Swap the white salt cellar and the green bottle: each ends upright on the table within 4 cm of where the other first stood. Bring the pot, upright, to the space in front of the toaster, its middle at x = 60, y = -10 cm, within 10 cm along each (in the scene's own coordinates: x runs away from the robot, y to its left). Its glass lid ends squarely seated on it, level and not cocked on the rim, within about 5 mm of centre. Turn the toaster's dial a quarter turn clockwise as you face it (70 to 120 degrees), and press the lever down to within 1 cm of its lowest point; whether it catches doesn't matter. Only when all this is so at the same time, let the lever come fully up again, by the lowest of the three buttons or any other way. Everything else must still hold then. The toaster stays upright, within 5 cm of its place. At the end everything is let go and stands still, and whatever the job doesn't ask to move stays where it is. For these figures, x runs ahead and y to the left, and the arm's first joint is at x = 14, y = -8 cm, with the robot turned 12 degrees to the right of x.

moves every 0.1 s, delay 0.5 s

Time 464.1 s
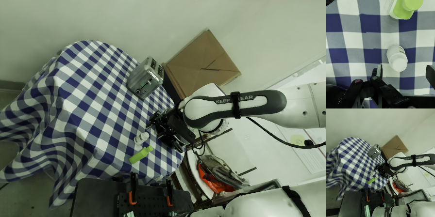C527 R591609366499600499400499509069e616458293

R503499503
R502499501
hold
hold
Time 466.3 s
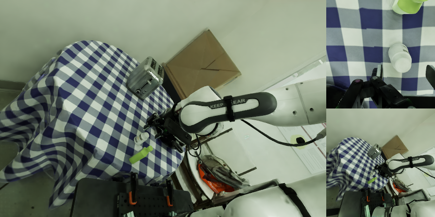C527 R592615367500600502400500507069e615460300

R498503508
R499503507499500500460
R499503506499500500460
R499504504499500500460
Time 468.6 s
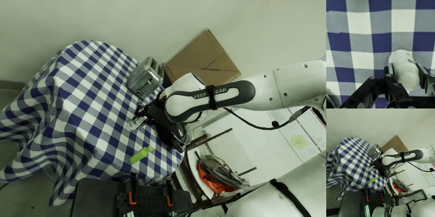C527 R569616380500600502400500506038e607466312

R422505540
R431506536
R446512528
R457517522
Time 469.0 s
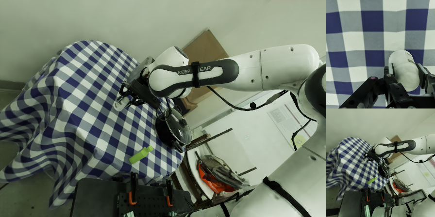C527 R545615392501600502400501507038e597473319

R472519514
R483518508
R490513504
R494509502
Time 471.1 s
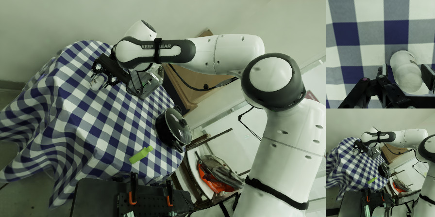C527 R519624406501600500400501508064e584491331

R535413507507495477500
R553456518510494469494
R562494525511493465493
R565529529511492464492
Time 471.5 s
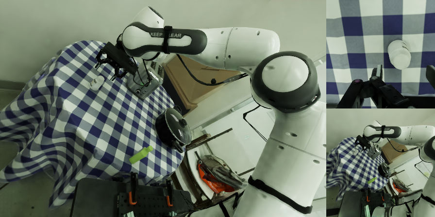C527 R518605408505600502400505507070e585486327

R564549531510492464500
R560557532510492465495
R558556533510493466500
R549547531509493470495
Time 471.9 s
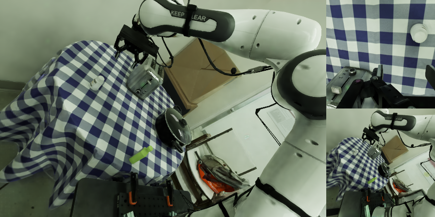C527 R532586413531594512405531503063e585481321

R541539528508494474500
R533531525507495478500
R528527523506496481500
R520520519505497486500
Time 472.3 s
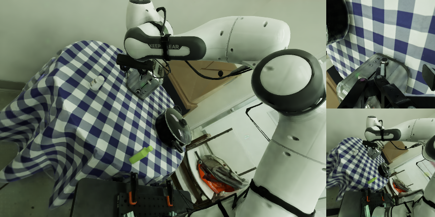C527 R553603423561575526422563501057e577490325

R513514515504498489500
R505505509502499493500
R499498505501500496500
R496494502
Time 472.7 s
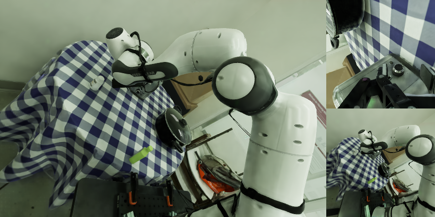C527 R567616430575556535440580502055e570504329

R496493501
R498494500
R499495499
R499496498
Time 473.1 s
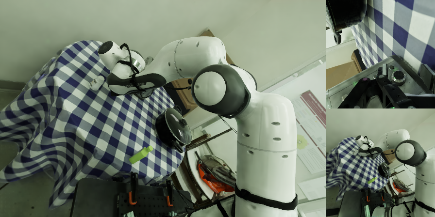C527 R571622434579548538447585504055e568511331

R499498498
R499499498
hold
hold
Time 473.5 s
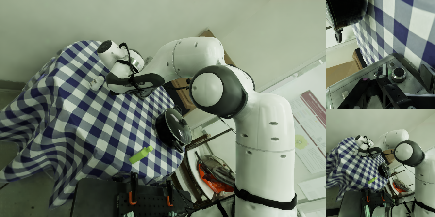C527 R570621435580547538447585505055e567512331

hold
hold
hold
hold
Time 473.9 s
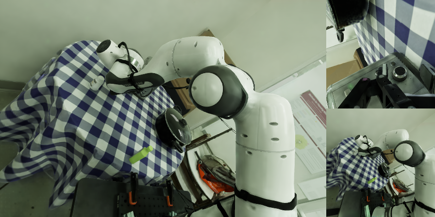C527 R570620434580547538448585505055e567512331

R504502503
R509504507500499501500
R513506513
R515509517500498501500
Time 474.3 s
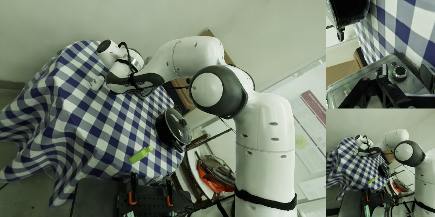C527 R570620435580546538448586504055e567512331

R512511519499497502500
R508510519500497502500
R503508516500497502500
R499507512500497502500
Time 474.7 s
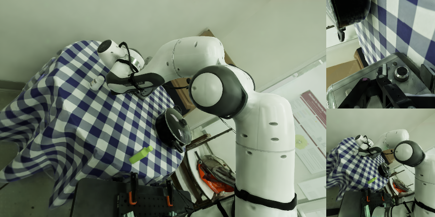C527 R572619435581546538449586505055e567512331

R497507509500497501500
R497507508500497501500
R498507507501497501460
R498506507501498501460
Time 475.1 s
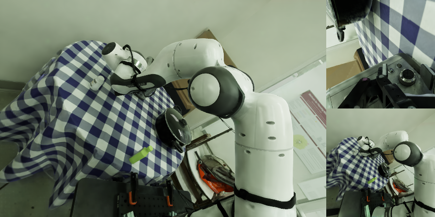C527 R576621439580546537449586504055e568513332

R499505507501498501460
R500503506501498501460
R500502504501499505469
R500501502501499510475
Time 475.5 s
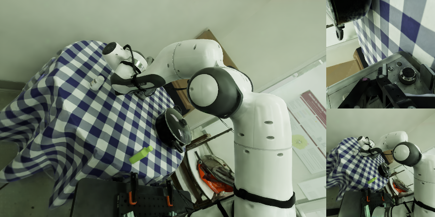C527 R575621439580547538448586503052e569514333

R500501502502499518475
R500502502502499525475
R499502502503499531490
R499502502503500533490
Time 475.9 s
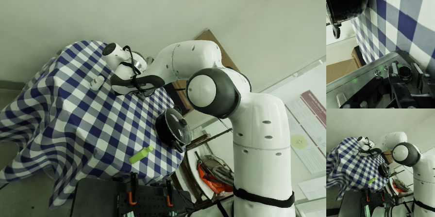C527 R575622440579547539448585503026e569514333

R499501502503500534490
R499501502502500534490
R499501502502499533490
R499501502502499533490
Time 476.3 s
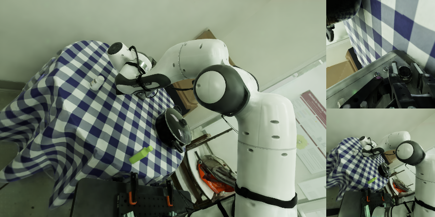C527 R574622440571558539436577504026e573508333

R499500502503500532490
R500500502503500531490
R500500502502500531490
R500500502502500530490
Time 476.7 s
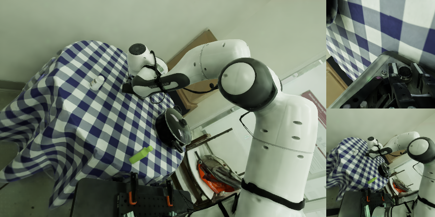C527 R574623440551576540416554505026e582497334

R500500502502501530490
R500499502502501529490
R500499502501502529490
R501499502501502528490
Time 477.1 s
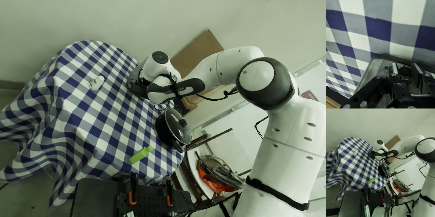C527 R573623440525587542403525505026e592491335

R501499502501502528490
R501499502501502527490
R501499502501502522490
R502499502501502517490
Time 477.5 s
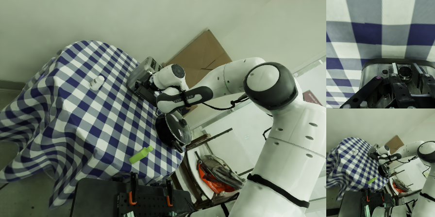C527 R572623440498590544400495504026e604490339

R503499502500502510490
R503500502500502505490
R503500502
R503500502
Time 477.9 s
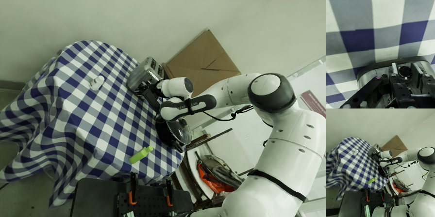C527 R572623440473585545405468504026e618494343

R503500502
R503500502
R503500502
R503500502
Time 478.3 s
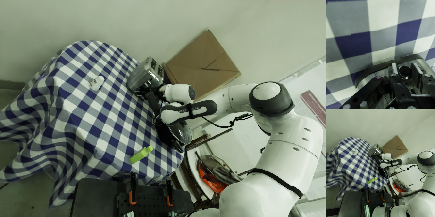C527 R572622440466582546409460504026e625496345

R502500501500501500528
R500500500500500500528
R501496493500500500528
R503494485500500500520
R508485477499501490510
R513477469498501480500
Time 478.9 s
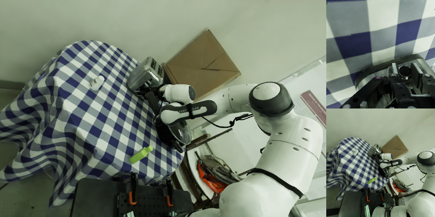C527 R572622440466582546409460504026e625497345

R510462463497502468500
R506449456496502460500
R518443442493503460500
R532443429491505464500
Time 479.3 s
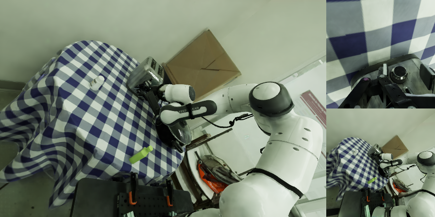C527 R571622440465582546409459503054e621494343

R552454419488507476509
R567467414486507486509
R575478413485505495512
R576485412485504501505
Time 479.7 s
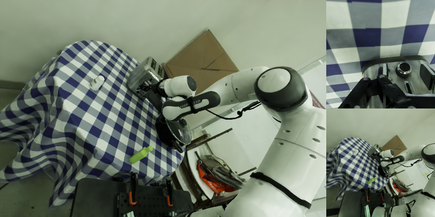C527 R574614434494589545400493501054e607482332

R572487412485503505509
R567488411484503506505
R562487412485502507510
R559487412485502508506
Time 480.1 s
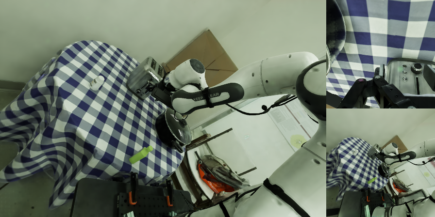C527 R588602418515592536401514506064e606468315

R557489414485502509510
R555492415485502509505
R545498424486501509507
R535504432487501509500
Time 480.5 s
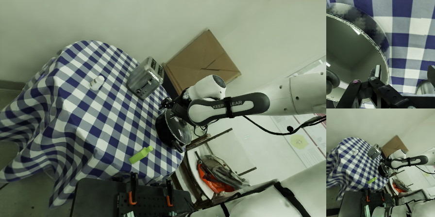C527 R612600399513596523401511508074e618461302

R517510449490501508500
R503514463492501507500
R494512475494500505500
R490509481495500504500
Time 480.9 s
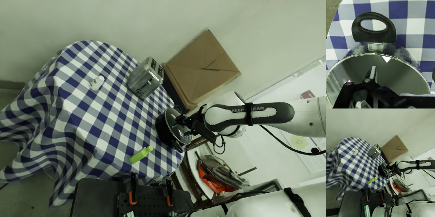C527 R633598381508599510401507510085e626457289

R490507484496500503500
R490506485496500503500
R490505485496499503500
R490505485496499503500
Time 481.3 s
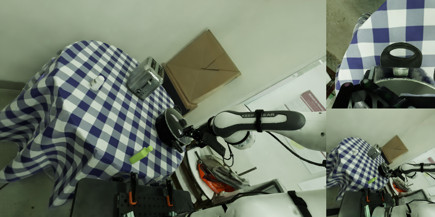C527 R640600372503600504401503512088e629456284

R491504488497500502500
R494502492
R496500496
R498498498
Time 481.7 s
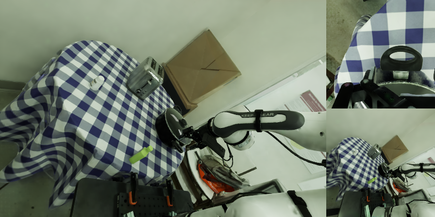C527 R639600371502600502401502511088e629456284

R499497500
R500497500
R500498500
hold
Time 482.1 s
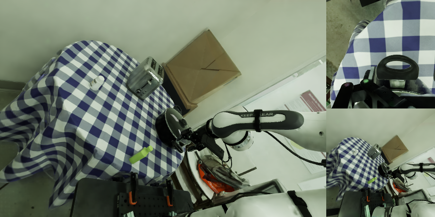C527 R637602368501600499401501511088e629456284

hold
hold
hold
hold
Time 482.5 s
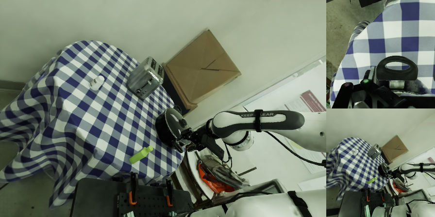C527 R637601368500600500401500511088e629456283

R505507497500499500500
R509513494
R509527497
R507539502
R506540513
R508537522500497497500
R510527527500497496500
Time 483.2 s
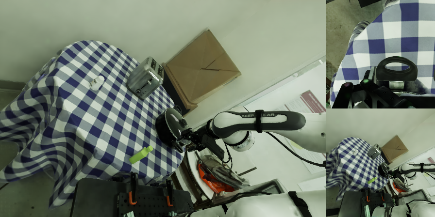C527 R638602366500600499401500511088e629456284

R510518531500497496500
R508512526501497497500
R507509519501498497500
R506507512501498498500
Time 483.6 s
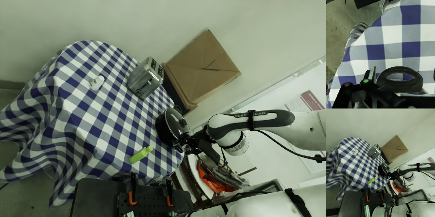C527 R638610366497600500401497512088e627457291

R505506509501498498500
R504506508501498498500
R504506508501498498500
R504506507501498498460
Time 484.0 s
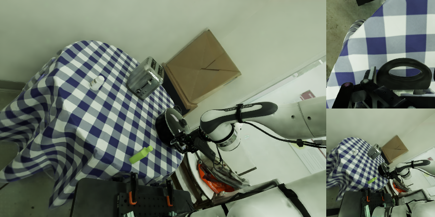C527 R639613371498600499401498511088e624459300

R504505505500499498460
R504503503500500499460
R503502501500500499460
R503502501500500499460
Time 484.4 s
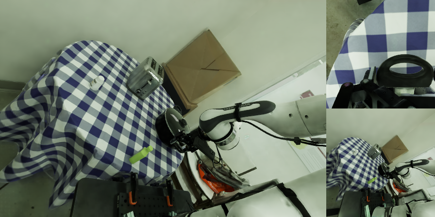C527 R639613372499600500401499510088e623460301

R503502501500500499460
R503502501
R503502501
R503502501
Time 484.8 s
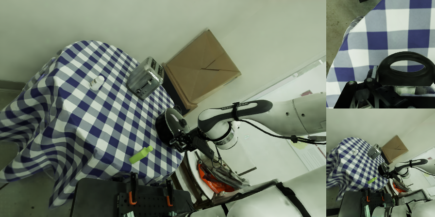C527 R639614373500600500400500510081e622460303

R503502501
R500496501500501499490
R497490500500503499490
R483488498500508499490
R470485497500514499490
R452485496500521500490
R439486495501525501490
R431487495501526501490
R428487494501525501490
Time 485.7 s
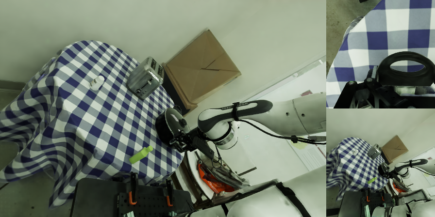C527 R639614373500600500401500511081e622460302

R428487493500524501490
R429487492500523501490
R431487493500523501490
R432487495500522500490
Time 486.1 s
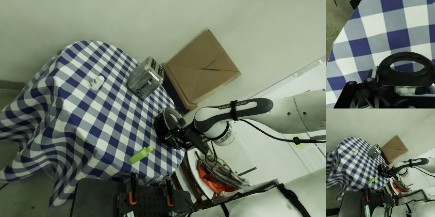C527 R625613374501600500406501533081e620460301

R433487496500522500490
R433488498499522499490
R434489499499521499490
R434490499499520499490
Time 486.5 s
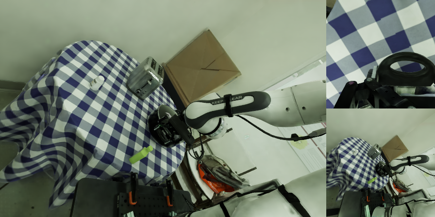C527 R604613374500600500416500555081e615460301

R434491499499519499490
R433491499499519499490
R433491498499518499490
R432490498499517500490
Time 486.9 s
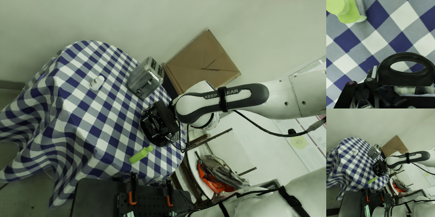C527 R584612373499600500430499571081e610461301

R432490498499516500490
R432490497499515500490
R433490497499513499490
R435490497500512499490
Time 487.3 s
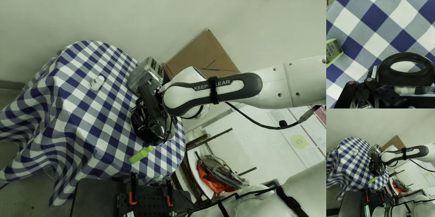C527 R565612372500600500442500582081e603463302

R439489498500511499490
R443489498500510499490
R448489499500508499490
R452489499500508499490
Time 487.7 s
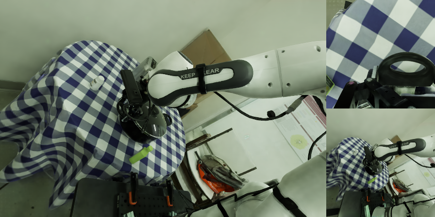C527 R546613371499600500453500588081e595466304

R465492500500506499490
R476496500500505499490
R487500500499504499490
R493503500499503499490
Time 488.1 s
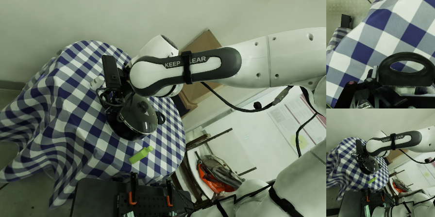C527 R529613370500600500460500592081e588469305

R495503499
R496503499
R497503499
R497503498
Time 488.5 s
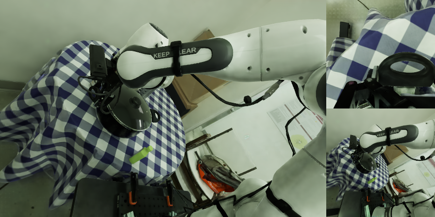C527 R521613370499600500463500593081e584471306

R497503498
R497503498
R497503498
R497503498
R498501499500501499514
R500500500500500500507
R498492499500499500507
R495484498
R501462493500494500500
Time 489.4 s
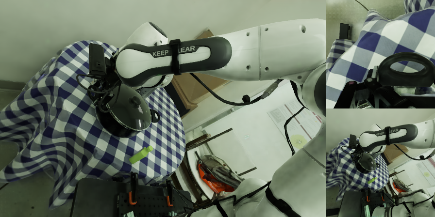C527 R521613370499600500463500593080e583472306

R508443487500489500500
R534437476500483499492
R559438468500480498492
R583453461500479497489
